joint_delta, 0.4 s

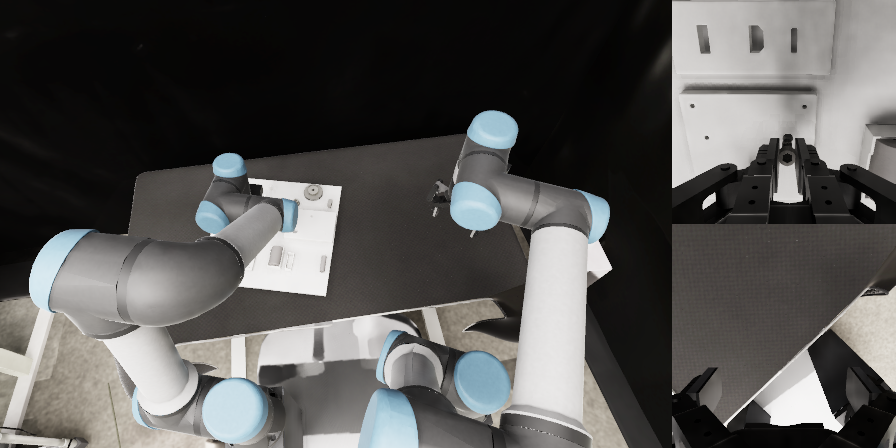R joints -205 -117 116 -89 -91 18, 323 -254 306, -2 0 -100, -68 -73 1, 85. L joints -195 -75 118 -123 -89 -2, 475 265 57, -16 6 -99, -23 -97 -2, 11. Camera -118 43 1085, 51 -3 -86, -10 -99 -2

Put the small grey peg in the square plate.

L500507500494499500489
